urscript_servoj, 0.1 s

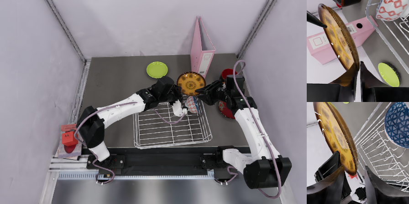R joints 4 60 54 -34 -24 67, 289 -191 244, 66 45 -61, -47 -39 -79, 36. L joints -53 98 78 -14 10 97, 318 -97 233, 35 -76 -54, -23 49 -84, 6. Camera -154 16 964, 48 3 -88, 0 -100 -3
servoj([0.0633, 1.0463, 0.9466, -0.5995, -0.4104, 1.1672]) # right
rq_move(150) # right
servoj([-0.9234, 1.7123, 1.3687, -0.2479, 0.1800, 1.6959]) # left
rq_move(236) # left

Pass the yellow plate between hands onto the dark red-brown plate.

servoj([0.0596, 1.0599, 0.9325, -0.5623, -0.3881, 1.1756]) # right
servoj([-0.9234, 1.7123, 1.3687, -0.2489, 0.1788, 1.6959]) # left
rq_move(255) # left
